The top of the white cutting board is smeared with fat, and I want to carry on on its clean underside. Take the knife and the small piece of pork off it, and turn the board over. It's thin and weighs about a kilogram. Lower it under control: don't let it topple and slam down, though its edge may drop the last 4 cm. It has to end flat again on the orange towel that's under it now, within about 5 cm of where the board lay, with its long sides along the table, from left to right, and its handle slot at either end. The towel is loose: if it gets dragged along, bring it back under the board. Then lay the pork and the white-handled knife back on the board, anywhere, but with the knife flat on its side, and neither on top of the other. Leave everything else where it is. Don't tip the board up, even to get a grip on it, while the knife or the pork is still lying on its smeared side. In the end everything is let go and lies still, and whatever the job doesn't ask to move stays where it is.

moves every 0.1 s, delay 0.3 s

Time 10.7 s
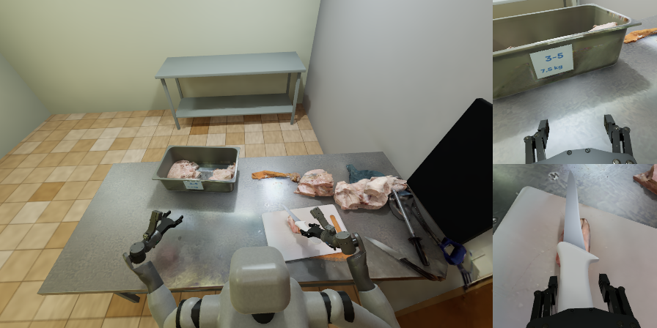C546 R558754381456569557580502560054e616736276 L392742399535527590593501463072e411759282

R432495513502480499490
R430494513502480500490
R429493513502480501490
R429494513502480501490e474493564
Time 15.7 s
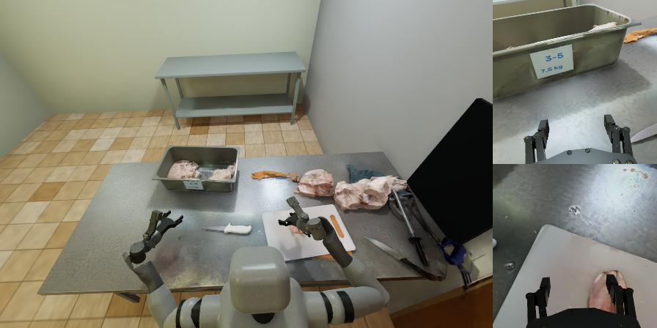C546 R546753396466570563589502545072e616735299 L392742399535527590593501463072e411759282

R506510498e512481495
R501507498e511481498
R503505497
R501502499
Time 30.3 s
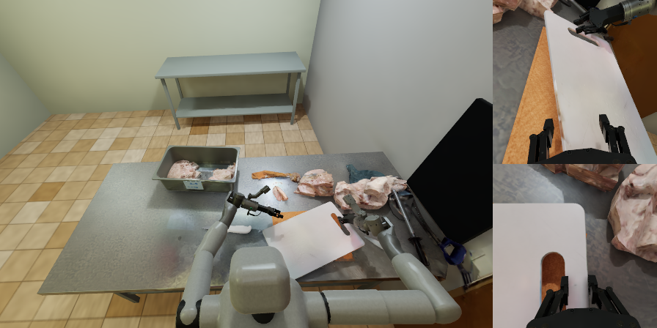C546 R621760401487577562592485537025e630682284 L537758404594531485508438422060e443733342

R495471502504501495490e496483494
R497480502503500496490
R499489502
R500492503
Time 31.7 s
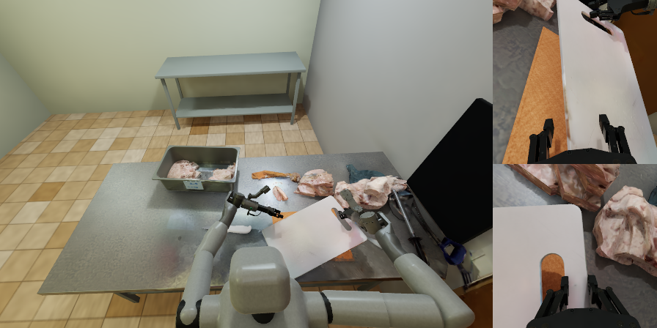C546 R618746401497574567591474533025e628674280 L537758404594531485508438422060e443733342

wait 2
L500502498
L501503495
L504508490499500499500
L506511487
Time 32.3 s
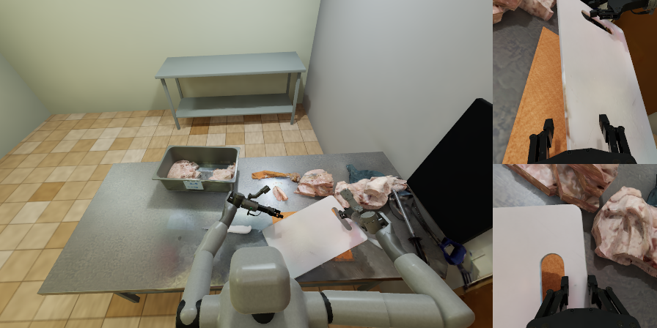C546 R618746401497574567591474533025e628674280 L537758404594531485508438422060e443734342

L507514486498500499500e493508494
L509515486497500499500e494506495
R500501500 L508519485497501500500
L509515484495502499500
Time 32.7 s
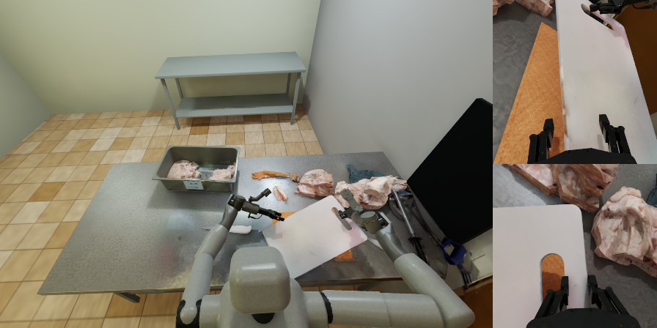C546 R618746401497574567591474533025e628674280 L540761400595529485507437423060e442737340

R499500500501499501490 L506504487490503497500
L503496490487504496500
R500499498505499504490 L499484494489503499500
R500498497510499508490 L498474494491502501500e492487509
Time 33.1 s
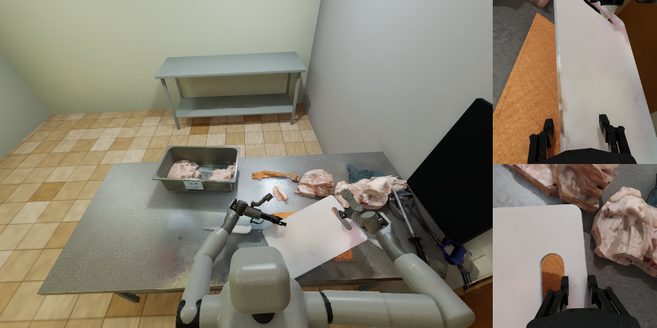C546 R618745402497573568591474533025e628674279 L542767395594526480504431428060e442738339

R502498495511499510490e496494485 L499466493493501501489e487487508
R502499493511499510490e497498487 L499467491495502503489
R504499493513498511490 L502465490494502502480
R506499492514497512490 L505463490494500501485
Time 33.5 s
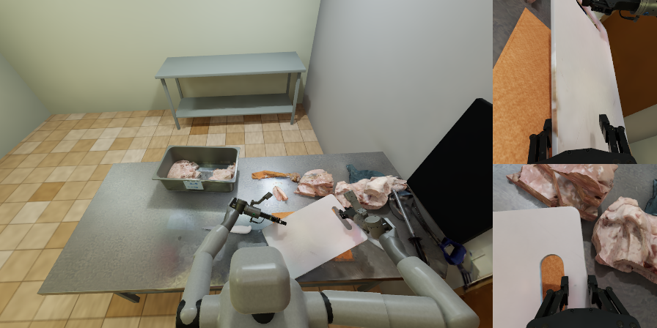C546 R618744401489565575592478532025e627671276 L541759393594524476504421439057e441735341

R508501489513498512490 L508465488494499501477
R509502488513499512490 L510466485494500501484e482479510
R507504490510499509490 L507479487496501503476
R505505492506499506490 L505488491498501503483
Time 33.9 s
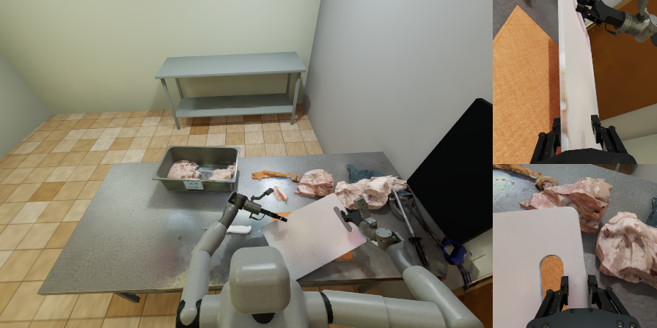C546 R620743399477546586594488532025e627671273 L542746390594524474507415447034e438732343

R503504495503500503490 L503494495499501500481
R502503498 L501496498500501499489
R501502499 L500497499500500500492
R501501499 L500497499500500500492
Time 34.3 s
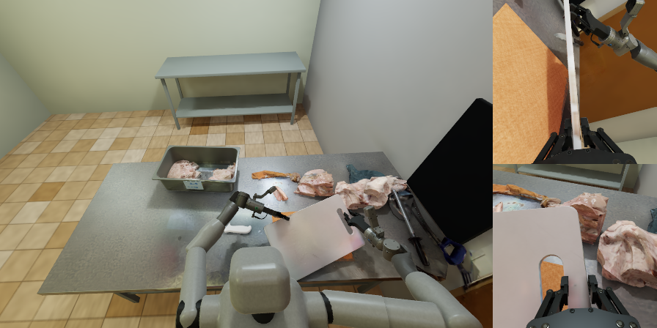C546 R622743396471534590594493533025e627673273 L544741387593526473510413451009e435727345

R501501499 L500497499500500499492
R501501499 L500498499
L500498499
L500498499
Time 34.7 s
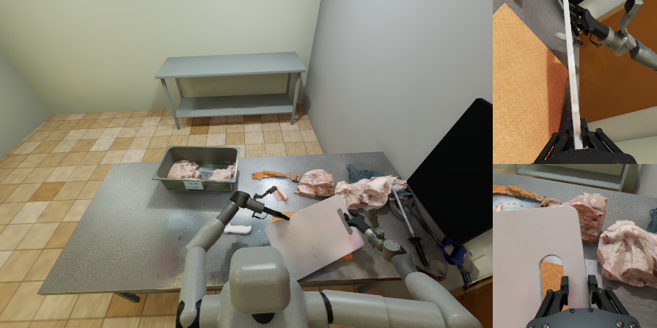C546 R622743396472534590594493533025e627673273 L544741386593526473510413451009e435727345

hold
hold
hold
hold
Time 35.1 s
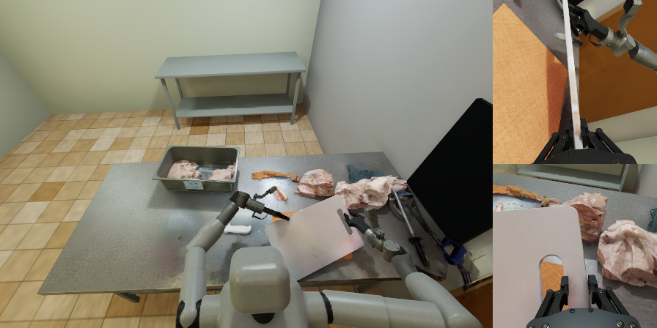C546 R622743396472534590594493532025e627673273 L544741386593526473510413451009e434727345

hold
R501498501501500501490 L501494501501501500492
R502496502502500502490 L501490502503501501492
R503491505507500503490 L503480505507501503492
R505487507510500504490 L505473506510501505492e499470512
R506484508512500505490 L506466507513501506492
R506483508514500505490 L507463507515502507493
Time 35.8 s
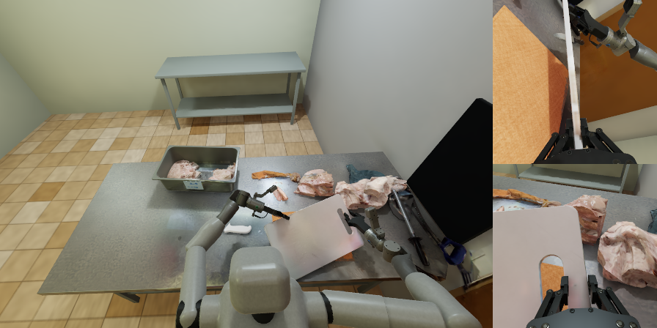C546 R622742397471529591595495532025e628674274 L544738388592529474511416447008e435723347

R506484510514501505490 L508463509515503507493e507453511
R505485512513502505490 L508463511515503506492
R504486515511502504490 L506465515516503506492
R503487518509503503490 L506467518517504505492
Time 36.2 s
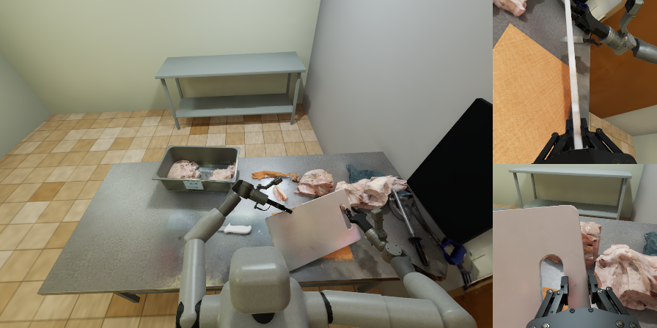C546 R624734401470509595595497531025e629679277 L547726391588543479519429432009e436709351

R501487521508504502490 L504469522517505504492e516447499
R500487523508505502490 L502470523517505504492e518449496
R497490523508505502490 L500473523519505504492
R497491522508505502490 L500476522518505503492
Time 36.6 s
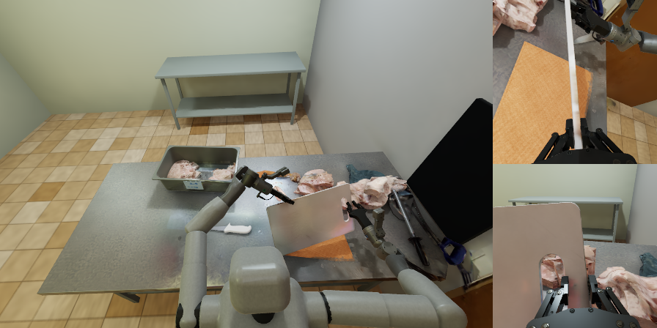C546 R625729408474494596597498526025e630685281 L548715399582555485520448417009e442692353

R496494521507505502490 L498480521518505502492
R495495521507505502490 L497481519518504502492
R493498520507505501490 L495485518518505502492
R492499520507505501490 L494487517518505502493
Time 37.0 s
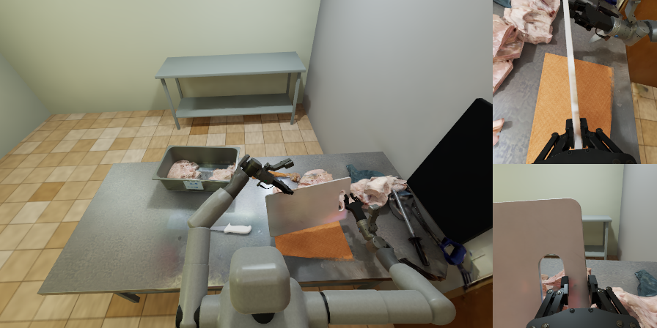C546 R623724416482482597598499519025e631692287 L547708409577563495516473405009e448679351

R493504517506504502490 L495492514515505501493
R494507514505503502490 L496495511512504500492
R497513508502502501490 L499501505507503500492
R500517504 L503504501503501500492
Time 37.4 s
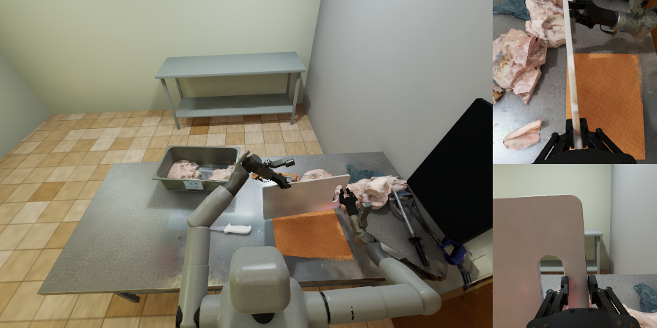C546 R620724424489471595599500512025e630699294 L544706417574567506510498401008e448675350

R503519501499501501490 L505505499501501500508
R502518500 L504503500
R501513500 L499495499500501498517
R498506500499500498490 L493490498500500497516
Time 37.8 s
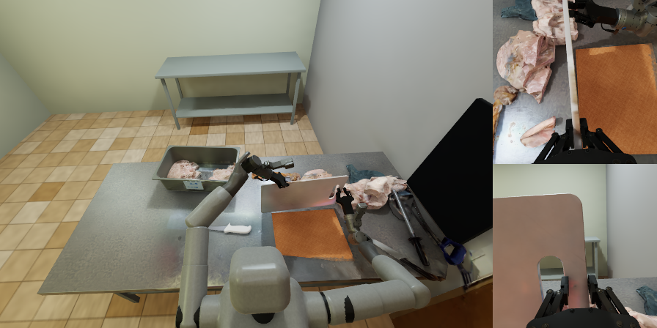C546 R619728426491468594599501510025e629704298 L543708419573568509509504400009e446675350

R496501500 L476491498501500494516
R495500500e500505497 L462495497501500491506
R495500500e500506497 L453501498500500488500
R495500499 L455504496500501486500
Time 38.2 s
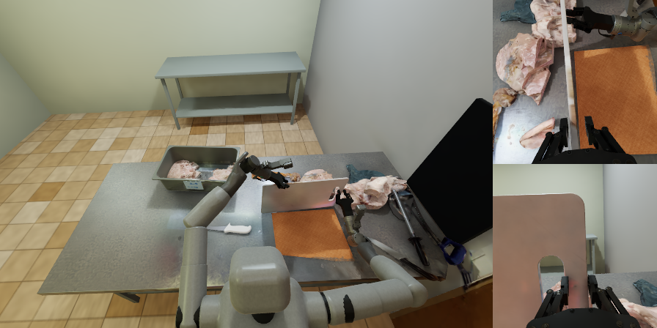C546 R620731426492470595600501508025e628706298 L540705417576564508507505400025e439677350

R495501500 L463507497501500483500
R495501500 L470510499501500480500
R495500500 L482515498500501476500e470552489
R496500500 L489518500500501474500e481557490
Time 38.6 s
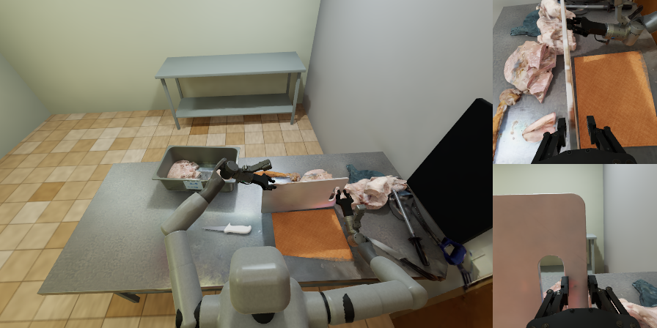C546 R620731426492470595600501508025e628707298 L522705416588547510508506400028e419686346

R496500500 L495521500500501472500
R497500500 L495521501500501471500
R498500500 L496521502499501476494
L498519503498501480494
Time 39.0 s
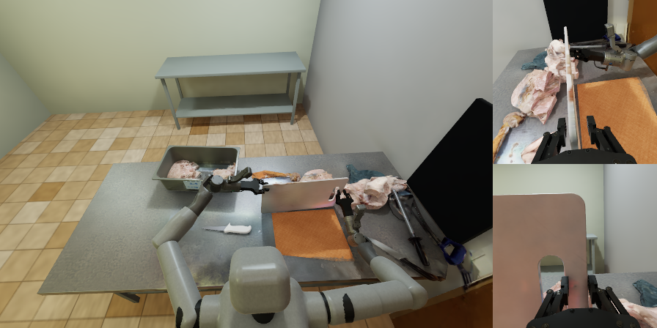C546 R620731426492470595600500509025e628707298 L517709416599511508507507401028e409705342

L500509503499500488482
L500507503499499496485
L501500501500500498483
L502501499500500499491
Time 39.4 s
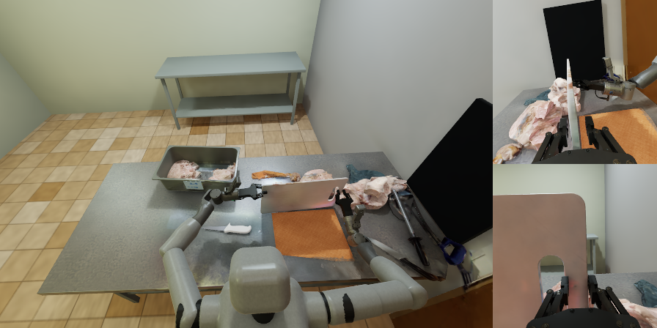C546 R619731426491470595600500509025e628707298 L516715416598483506507505400017e411718340

L502501499500500499492
L502501499499500500492
L502501499
L502501499
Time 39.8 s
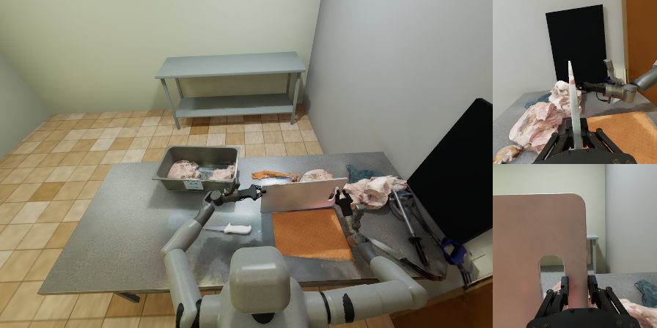C546 R619731426491470595600500509025e628707298 L516715416598482506508506400009e412719340

L502501499
L502501499
L502501499
L502501499
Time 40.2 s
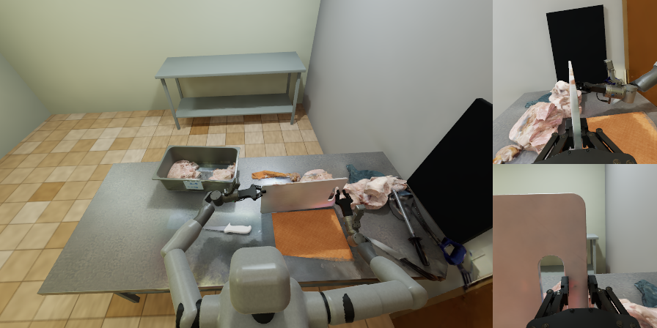C546 R619731426491470595600500509025e628707298 L516715416598482507508505400009e412720340

R500500500501500500506 L502501499
L502501499
L501501499
L501501498
L501501499
R500501499500499500520
R500501497500499500520
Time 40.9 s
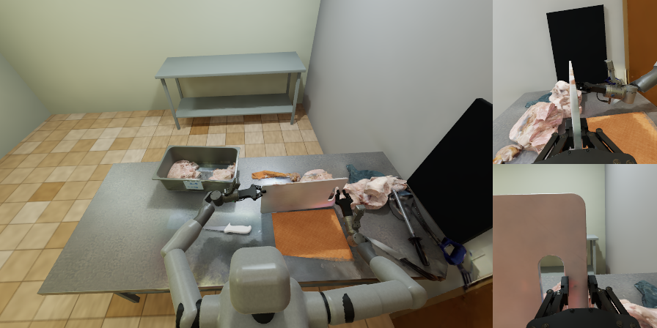C546 R619731426491469595600500509025e628707298 L516715417598482507508505400009e412720340

R504505487499501500516
R508509477497501500505
R525506479490501499510
R541500485484500499509
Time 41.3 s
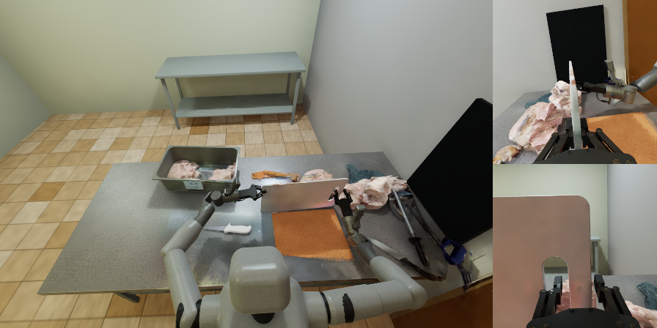C546 R619730424490468594599500510044e629705296 L516715416598482507508505400009e412720340

R553490488481501498516 L500501495501500500492
R556486491480501497512 L501501491502500500492
R552483493483501497515 L501502480507500500492
R548484493486502498509 L501503472510500501492
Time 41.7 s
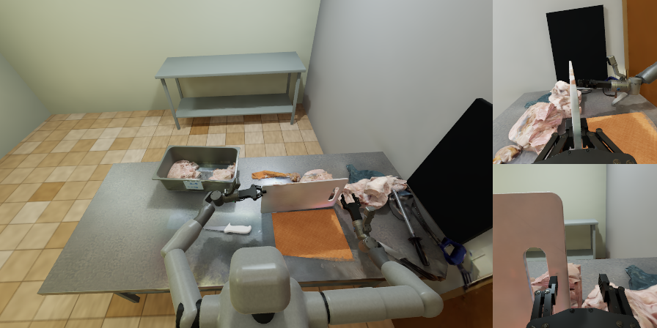C546 R632732418489489599599502511057e631695289 L516715416598482507508506400009e411720339

R528490496492501499506 L501507461515500501492
R513493498 L501510453519500501492
R503500499 L501515450521500501492
R503501499 L501518450522501501492e482515476
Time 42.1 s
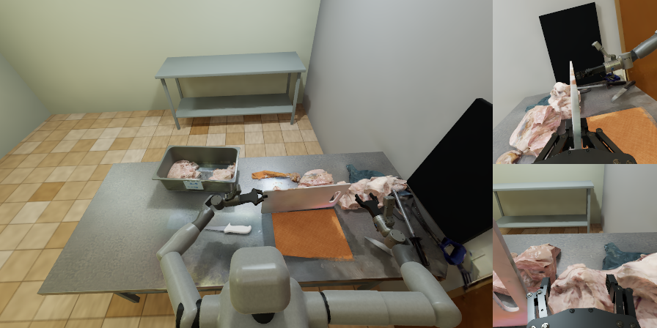C546 R648727416490509599599500510072e631686283 L517716405598483504508521403009e405721334

R503501499 L500522452522501501492e486517476
R502500499 L500523456522500500492
L500526459523500500492
L500528461523500499492
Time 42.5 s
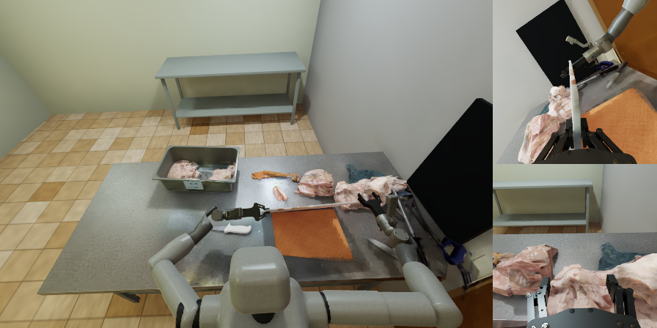C546 R648727416490509599599500510072e631685283 L519724385599486498505552415009e398725326

L500530465522500499492
L500530468521500500492
L501526473521500501492
L502523476521501502492e501519480
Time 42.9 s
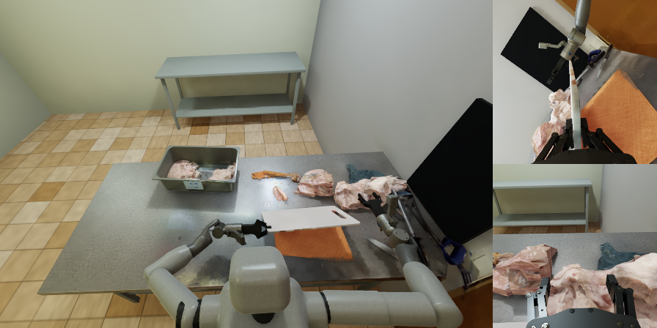C546 R649727416490509599599500510072e631685283 L521739369599492493502579438009e395731318

L502519481521501503492e502517483
L503516484520501503492
L502513488520502504492
L500512491520502504492
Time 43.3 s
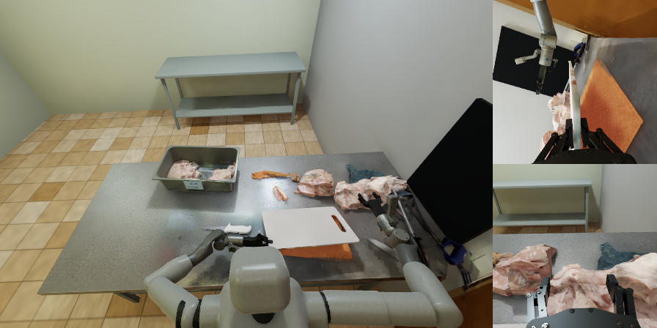C546 R649727416490509599599500510072e631685283 L522752359600502490494594467009e395737311

L499507494516502503492
L498503497511502501492
L498502500506501505509
L499505500501500509500
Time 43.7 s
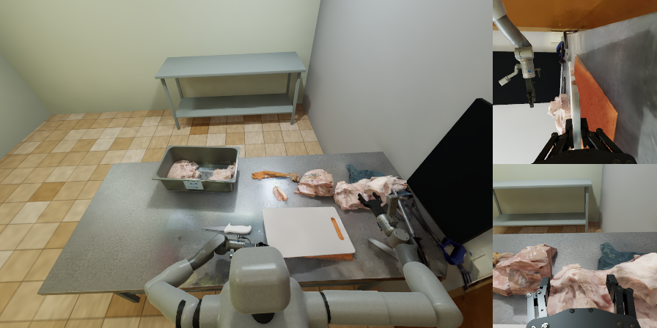C546 R649727416490509599599500510072e631685283 L523760354598515490485599493009e395739308

L499507501500500513514
L500506502500501514506
L500505502500501514511
L501505502500500514506
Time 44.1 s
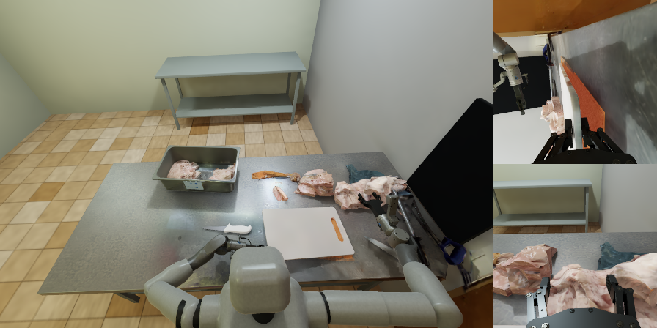C546 R649727416490509599599500510072e631685283 L522765354595529490471596496015e395738310

L499501501501500510509
L495498500501501507505
L489496500
L485494502e491496491
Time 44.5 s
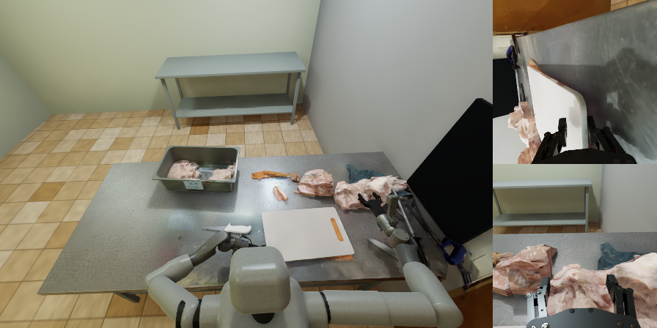C546 R649727416490509599599500510072e631685283 L521771354587548489451587495028e395735314

L483493502e489496488
L482492501
L482490501
L481492501
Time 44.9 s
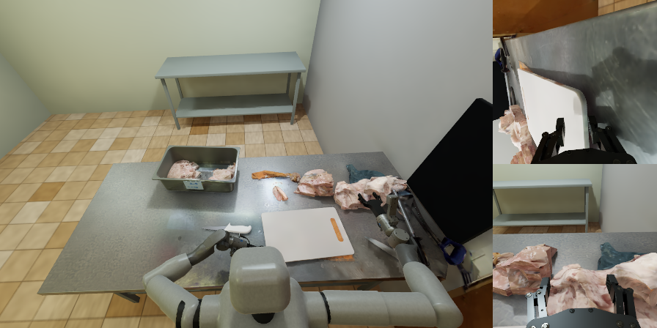C546 R649727416490509599599500510072e631685283 L516771353585552488448585495032e393733313

L488493502
L495496502
L499497502
L498497502
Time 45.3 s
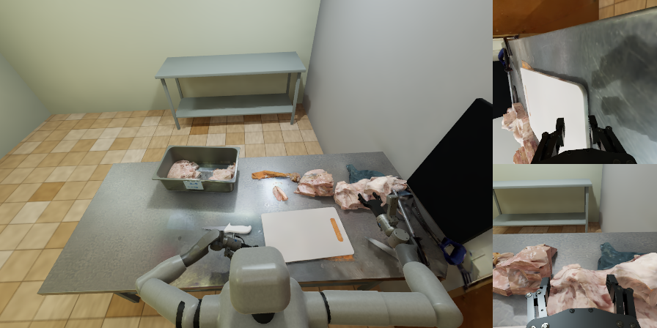C546 R649727416490509599599500510072e631685283 L510768353585551488448586496032e389730309

L498497502
L498497502
L499498502
hold
hold
